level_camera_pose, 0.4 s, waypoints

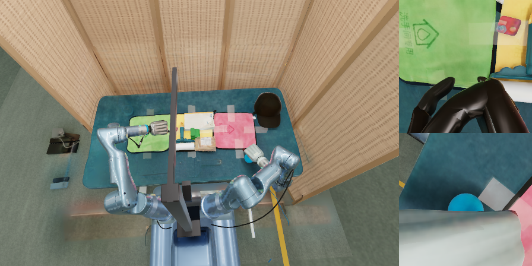R 313 1221 506, -3 100 2, -59 -3 81, 80, tips -17 84 128, -25 150 137, -35 86 99, -47 84 79, -64 80 72. L -243 1114 641, -19 97 16, 98 18 7, 29, tips 26 96 108, 50 125 129, 46 83 83, 57 81 65, 70 83 52. Camera 1265, 0 87 49, 100 0 0
R578805376497600502441497581080t500500500i500500500m500500500r500500500l500500500 L439778410481597516598518507029t500500500i500500500m500500500r500500500l500500500

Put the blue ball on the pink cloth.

R578807376497600501442497581083t500501499i500499500 L425770407481597516598518507036i500499500
